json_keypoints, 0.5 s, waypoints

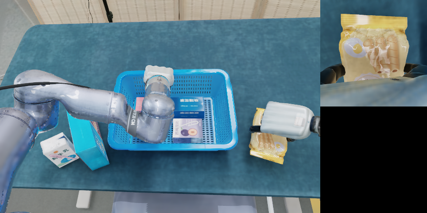R 324 -230 76, 1 1 -100, 25 97 1, 70, tips -10 86 127, -21 144 141, -24 80 87, -36 83 68, -53 81 63. L 430 62 87, -10 -18 -98, 99 1 -10, 54, tips 3 87 126, 19 133 143, 23 75 89, 35 81 71, 51 82 61. Camera 3 -1 712, 53 10 -84, 8 -99 -7
{"right": {"points": [322.7, -231.0, 195.9, 313.3, -273.4, 75.4, 335.2, -186.4, 76.5], "thumb": [-9.5, 86.1, 127.4], "index": [-20.5, 143.5, 140.9], "middle": [-23.8, 79.8, 86.5], "ring": [-35.5, 82.7, 67.9], "little": [-52.9, 81.3, 63.2]}, "left": {"points": [441.6, 83.3, 204.1, 466.4, 62.6, 82.8, 392.8, 61.8, 90.4], "thumb": [3.4, 87.0, 125.7], "index": [19.1, 132.9, 142.6], "middle": [23.0, 75.4, 88.7], "ring": [34.8, 81.2, 71.0], "little": [50.7, 81.6, 61.0]}}

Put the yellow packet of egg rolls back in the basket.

{"right": {"points": [337.6, -208.5, 257.5, 335.6, -227.5, 136.8, 339.1, -182.4, 138.2]}, "left": {"points": [434.8, 141.1, 241.3, 462.9, 121.5, 119.4, 382.5, 120.2, 127.9], "thumb": [3.3, 88.0, 124.8], "index": [19.2, 131.9, 142.6]}}
